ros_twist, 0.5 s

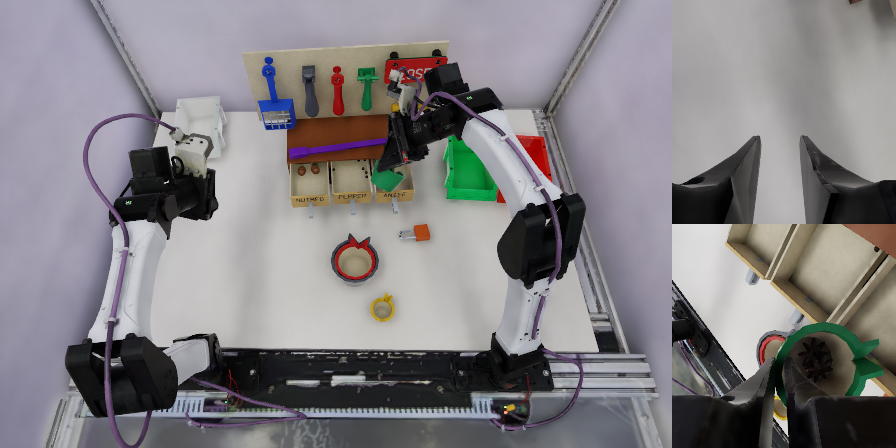R 382 -60 231, 16 74 -66, 50 -63 -59, 8. L 311 308 201, 68 -18 -71, -25 -97 0, 28. Camera -166 14 957, 49 3 -87, 1 -100 -3

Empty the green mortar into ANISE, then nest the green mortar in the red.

right_twist: {linear: {x: 0.017, y: 0.006, z: -0.002}, angular: {x: -0.01, y: 0.07, z: -0.08}}
right_gripper: {position: 0.000}
left_twist: {linear: {x: 0.000, y: 0.000, z: 0.000}, angular: {x: 0.00, y: 0.00, z: 0.00}}
left_gripper: {position: 0.028}
